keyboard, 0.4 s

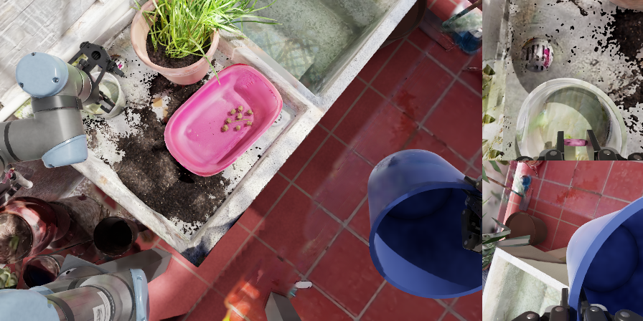R 334 527 47, 16 89 43, -30 46 -83, 12. L -355 874 308, -7 97 22, 79 19 -58, 25. Camera 960, 0 99 16, 100 0 0

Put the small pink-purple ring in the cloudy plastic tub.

R> x12 L> f12 w4 z13
